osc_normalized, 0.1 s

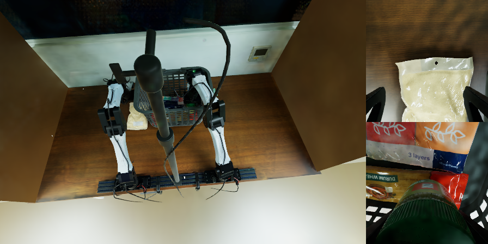R 423 -110 128, -13 17 -98, -3 -99 -16, 67. L 530 272 92, 27 -9 -96, -5 -100 8, 84. Camera -164 -29 1014, 47 -3 -88, -8 -100 -1

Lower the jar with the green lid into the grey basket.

[0.000, 0.000, 0.000, 0.000, 0.000, 0.000, -0.08, 0.002, -0.002, 0.002, 0.006, -0.004, 0.005, -0.60]
